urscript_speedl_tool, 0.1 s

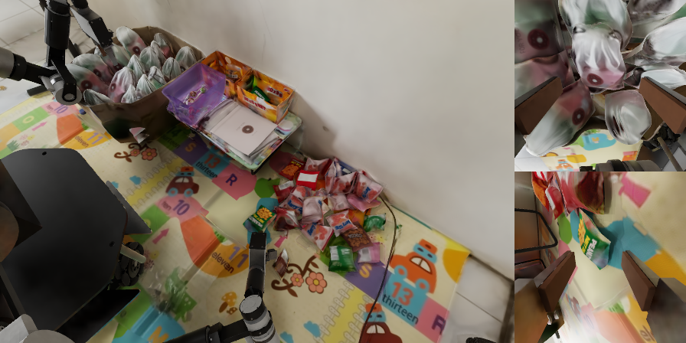R 13 831 224, 8 71 70, -2 70 -71, 43. L -574 604 870, -2 100 -3, 72 -1 -69, 74. Camera 916, 0 86 51, 100 0 0

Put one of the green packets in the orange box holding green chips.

speedl(in_tool([-0.004, 0.004, 0.010, 0.03, 0.02, 0.07]), a=5) # right
rq_move(118) # right
speedl(in_tool([0.000, 0.000, 0.000, 0.00, 0.00, 0.00]), a=5) # left
rq_move(0) # left
